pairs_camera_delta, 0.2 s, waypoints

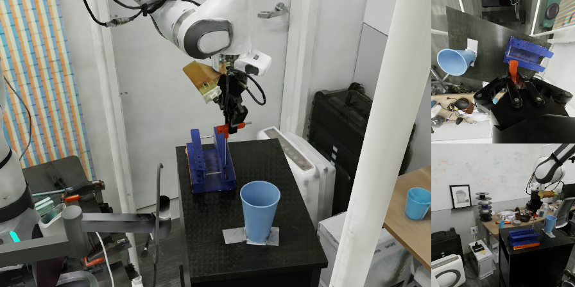R 38 -42 1232, 1 81 59, -39 -54 75, 18. Camera 884, -1 -81 -59

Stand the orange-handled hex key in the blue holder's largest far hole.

position x=+2 y=+3 z=+3 rotation rx=+0.1 ry=+0.1 rz=-0.1 grip=-18
